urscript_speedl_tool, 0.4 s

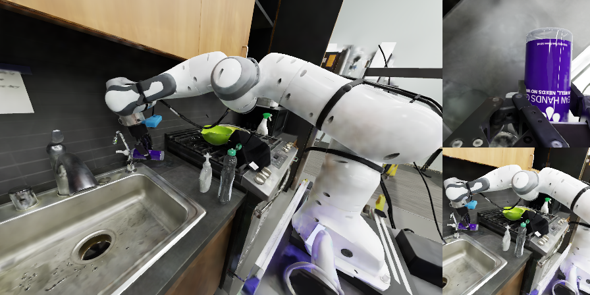R -315 344 627, 29 95 8, 17 3 -99, 47. Camera 382, 5 38 92, 99 -13 0

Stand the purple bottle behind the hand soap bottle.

speedl(in_tool([0.000, -0.001, -0.002, 0.00, 0.00, 0.00]), a=5)
rq_move(233)
